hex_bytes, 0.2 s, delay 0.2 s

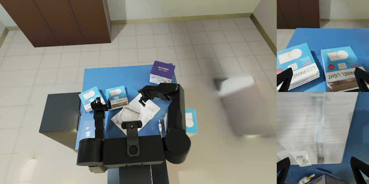R 71 1262 623, 14 98 -16, 72 1 69, 99. L -295 1102 564, -8 36 93, 100 0 9, 99. Camera 1330, -1 87 50, 100 1 0

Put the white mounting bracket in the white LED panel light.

8067FE7FB80080080002D800800800800800800024
